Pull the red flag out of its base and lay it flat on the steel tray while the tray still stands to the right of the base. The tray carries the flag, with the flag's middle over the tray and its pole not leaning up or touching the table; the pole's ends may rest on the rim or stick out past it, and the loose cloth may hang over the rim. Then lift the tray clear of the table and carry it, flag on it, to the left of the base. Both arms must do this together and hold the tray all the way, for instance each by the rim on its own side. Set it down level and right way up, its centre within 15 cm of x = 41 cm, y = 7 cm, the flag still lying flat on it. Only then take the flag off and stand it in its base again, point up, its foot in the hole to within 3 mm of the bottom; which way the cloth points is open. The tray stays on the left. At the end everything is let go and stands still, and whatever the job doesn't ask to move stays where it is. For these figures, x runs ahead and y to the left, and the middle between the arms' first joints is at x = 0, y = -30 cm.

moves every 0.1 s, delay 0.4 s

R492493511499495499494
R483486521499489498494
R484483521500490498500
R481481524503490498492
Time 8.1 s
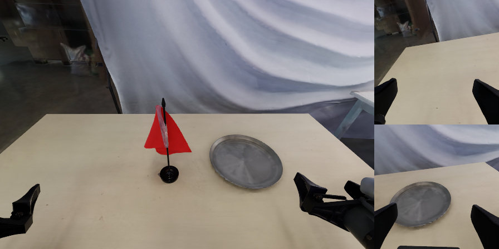C537 R572573300507530595599510490099 L412573295479527594596525514100

R477483527502489497492
R471483531502487496500
R479485523503490497500
R476488522504491497494
R472492523503490497494
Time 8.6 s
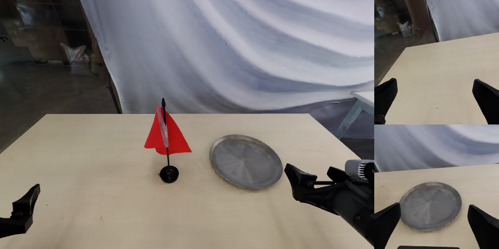C537 R563569309492532594599509505087 L412573295479527594596525514100

R465492527503488497500
R462494526503487498494
R460497524503487498494
R459500522503487498500
R457503519503487498494
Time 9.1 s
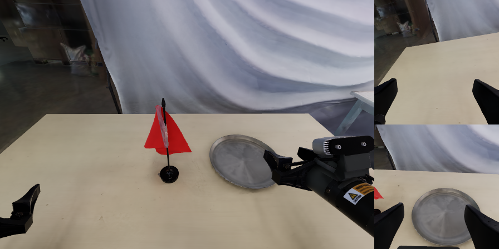C537 R553567317480532593598506519082 L412573295479527594596525514100

R457505516503487499495
R456507514503487499500
R456509511502487499495
R456511508502488500495
R456513506502488500500
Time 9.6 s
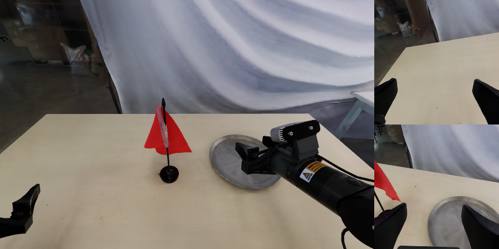C537 R535570325463533587592502538072 L412573295479527594596525514100

R457514503502488500495
R457515501502488500495
R457516499502488501500
R459518497502489501495
R463517496502490501495
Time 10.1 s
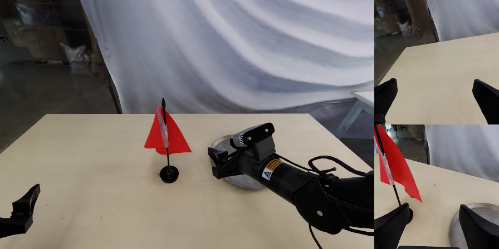C537 R520576328451533581586501552065 L412573295479527594596525514100

R468514496502491501500
R473511497501492501500
R480507498501494501500
R483505501501496501500
R486504504
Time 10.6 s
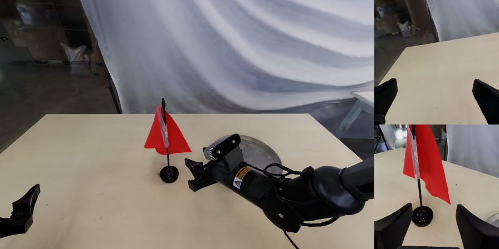C537 R503585326439533572576500565058 L412573295479527594596525514100

R488503506
R490502506
R491502505
R491502505
R491502506501499501500
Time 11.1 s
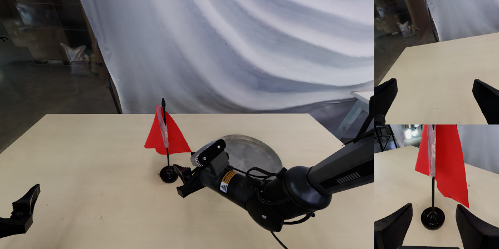C537 R498588326436533569573500568058 L412573295479527594596525514100

R493501505
R495499503
R497499502
R497498501
R497498501
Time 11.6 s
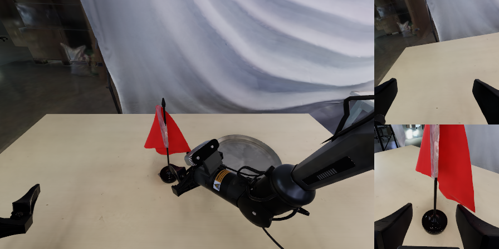C537 R495590328435533569573500568058 L412573295479527594596525514100

R497498501
R498499501
hold
hold
hold
hold
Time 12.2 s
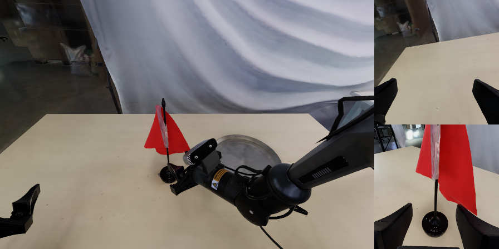C537 R494589328435532569573500569058 L412573295479527594596525514100

R494503507502500501485
R488507514503500503485
R484508518504500504474
R484507518504500504481
R487506515504500503490
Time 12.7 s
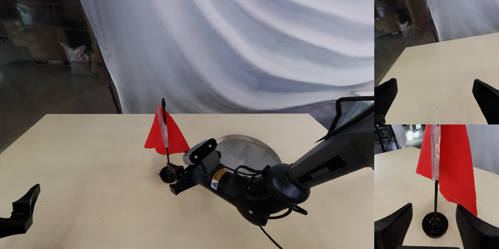C537 R493590329435531569573500569048 L412573295479527594596525514100

R489505513503500502500
R493504509
R494502507501500501492
R495502506501499500492
R494502507501500500495
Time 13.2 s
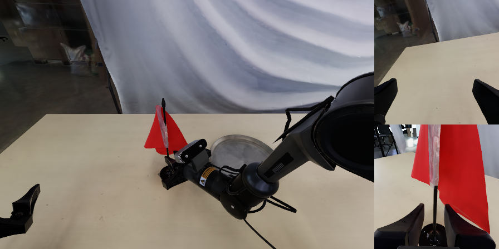C537 R487593336434525570573501569026 L412573295479527594596525514100

R495502507
R496502507
R497502506
R499503504500500500482
R501503502499500499482
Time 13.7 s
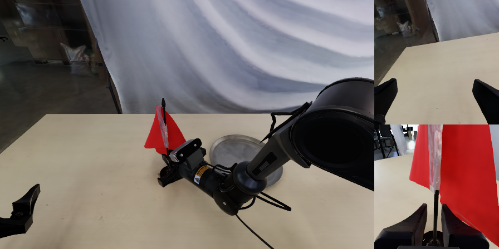C537 R484594338433523570572500569018 L412573295479527594596525514100

R502503501499500499494
R502503501
R502503501
R502503501
R502503501
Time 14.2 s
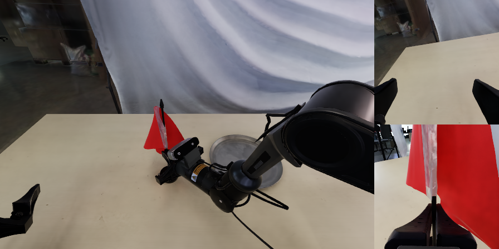C537 R483594339432522570572500569004 L412573295479527594596525514100

R502503501
R502502501
R502502501
R502502501
R502502501
R501502500
R501502500
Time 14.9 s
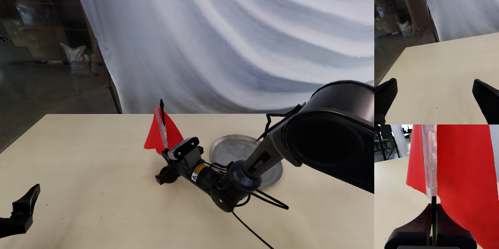C537 R483594339432522570572501569003 L412573295479527594596525514100

R501502500
R501502500
R501502500
R501502500
hold
R501490500
R501478499
R504465500500501499497
R505453502501502500497
R506450502
R516459508499504499497
R525468514497507498497
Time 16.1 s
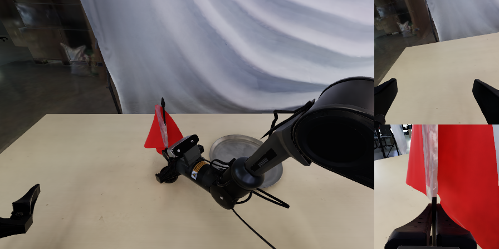C537 R484591340433526570572501569004 L412573295479527594596525514100

R531474518496509496497
R534479516495510496497
R536482514494510496497
R536484512494510497497
R537484510494510497497
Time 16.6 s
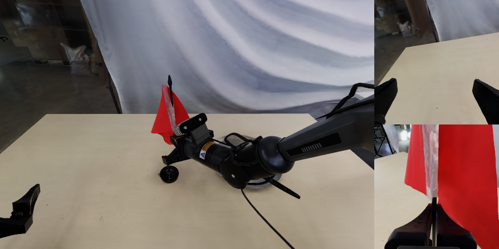C537 R493580344441536573578499563003 L412573295479527594596525514100

R538484507494509497497
R538484506495509497497
R538484502494509497497 L505497503499502496500
R538484499494509497497 L509495506497504492500
R538484498494510498497 L512492508496505489500
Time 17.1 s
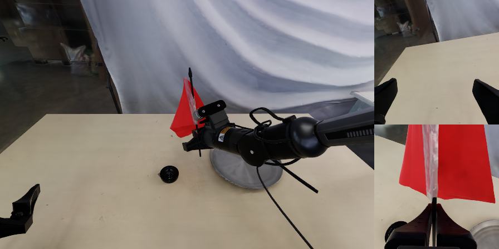C537 R511579348457552574586499550003 L412573295479527594596525514100

R537484494493510498497 L516487511497505486491
R537484492493510498497 L517486512497505486491
R537484490493510498497 L517486513496505486495
R537486488492510498497 L522485516495506483494
R536489485490511499497 L526485519494506481495
